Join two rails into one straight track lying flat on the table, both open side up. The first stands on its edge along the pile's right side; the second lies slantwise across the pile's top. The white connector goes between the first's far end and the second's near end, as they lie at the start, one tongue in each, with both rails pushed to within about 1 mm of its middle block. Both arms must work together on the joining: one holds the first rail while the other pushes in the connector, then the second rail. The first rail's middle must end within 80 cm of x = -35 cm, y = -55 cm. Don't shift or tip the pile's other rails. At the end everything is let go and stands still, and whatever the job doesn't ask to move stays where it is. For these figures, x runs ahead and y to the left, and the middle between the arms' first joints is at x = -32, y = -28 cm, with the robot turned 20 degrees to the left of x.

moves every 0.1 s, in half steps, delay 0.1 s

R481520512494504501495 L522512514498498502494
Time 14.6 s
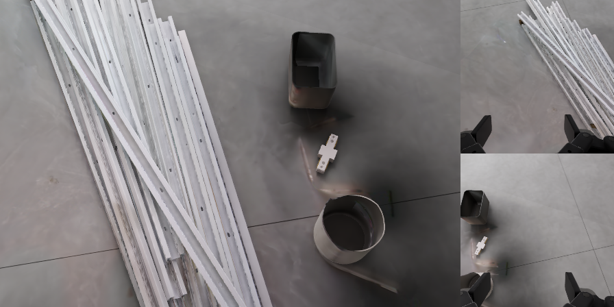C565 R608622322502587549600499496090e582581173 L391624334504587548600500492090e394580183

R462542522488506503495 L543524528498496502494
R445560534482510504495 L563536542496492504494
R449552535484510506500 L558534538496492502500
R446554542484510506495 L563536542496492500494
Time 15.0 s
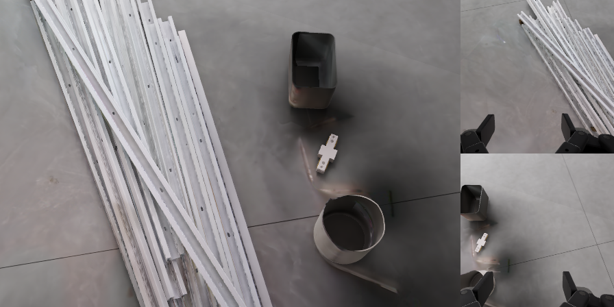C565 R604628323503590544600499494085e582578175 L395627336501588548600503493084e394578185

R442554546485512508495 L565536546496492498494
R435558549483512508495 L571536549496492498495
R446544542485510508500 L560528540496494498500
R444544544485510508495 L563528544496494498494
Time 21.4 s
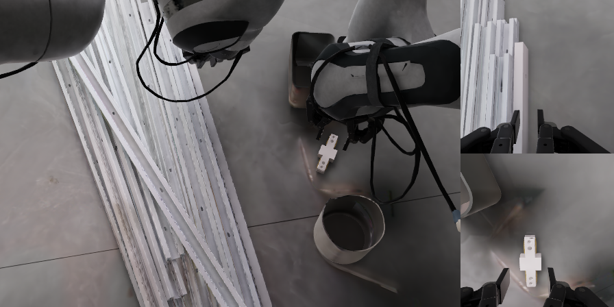C565 R550708358493599486591500458050e585566280 L489705402471592528594522526026e425596311

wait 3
R500514498 L492504503
R498528496500498500500 L487510507
R498536496 L487516507
R498538500 L488522505
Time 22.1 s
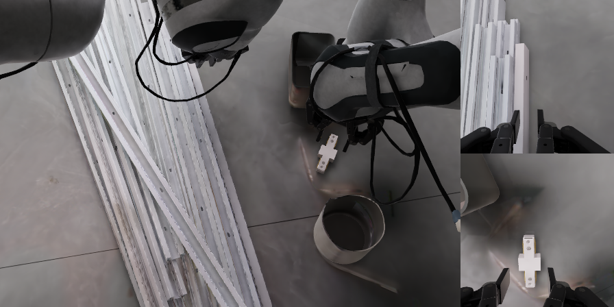C565 R550710357493599485591500458050e585567281 L488706403471591528594522527026e425596311

R496534504 L494526501
R499530506 L498528500
R499526508 L500524498
R499524508 L500520500
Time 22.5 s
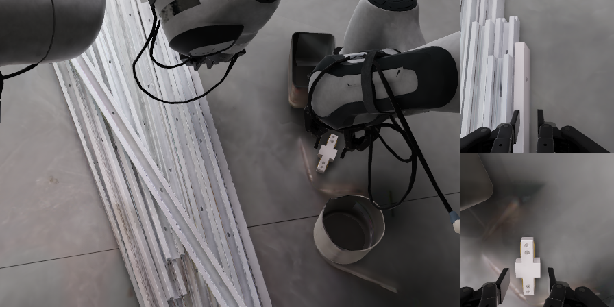C565 R550714356493599484591500459050e585569284 L487709403471592528594522527026e425597312

R501520508 L500514500
R501516508 L500510500
R501512508 L500508500
R501510508 L500510500
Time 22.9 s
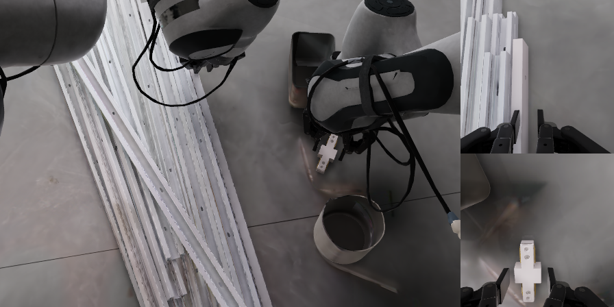C565 R549717356493598484591500459050e585570286 L487711403471592527594522527026e425598312

R501508508 L500512500
R503506508 L500516500
R503504506 L500520500
R501504506 L500524500
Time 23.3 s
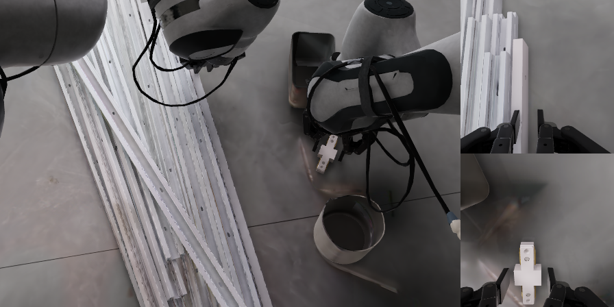C565 R549718357493598484591500459050e585571286 L487711403471592528594522527026e425598312

R501504506 L500526500
R501504506 L500530500
R500504504 L500530500
L500530500
L498530500
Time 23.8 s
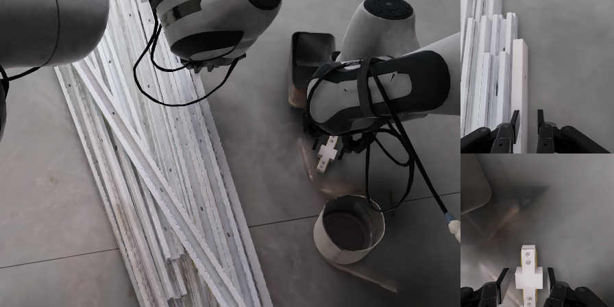C565 R549718358493599486591500459050e584571286 L487711403470591528594522527026e425598312

L498530500
R504498496 L498530500
R504498496 L498530500
R502498496 L498530500
R502498496 L498530500
R502498496 L498530500
R502498498 L498530500
L498530500
L498530500
L498530500
R502496498500500500460 L502526502
